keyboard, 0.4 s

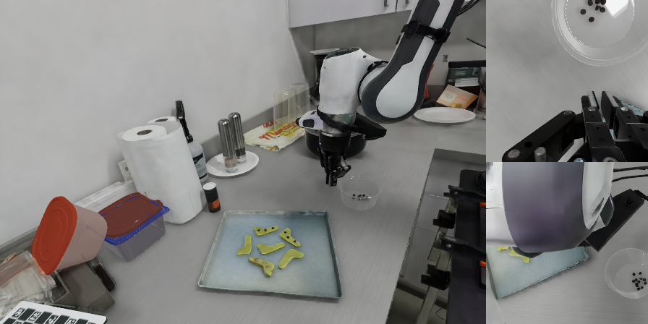R 198 398 598, -2 100 6, 22 6 -97, 12. Camera 488, -6 45 89, 99 13 0

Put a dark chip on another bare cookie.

> d41 r3 w14 i1 q4 x1
